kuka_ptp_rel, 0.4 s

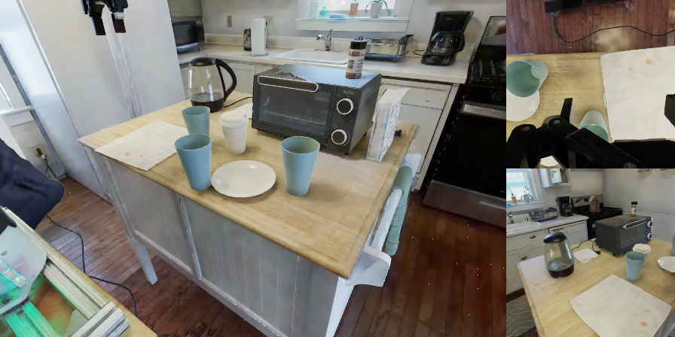R joints 1 -23 10 -127 0 98 14, 395 76 357, -10 -7 -99, 6 99 -8, 88. Camera 11 -564 405, 70 47 -53, 54 -84 -3

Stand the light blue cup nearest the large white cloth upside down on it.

PTP_REL {A1 4.64, A2 25.12, A3 5.98, A4 17.83, A5 -12.85, A6 -9.22, A7 -5.87}
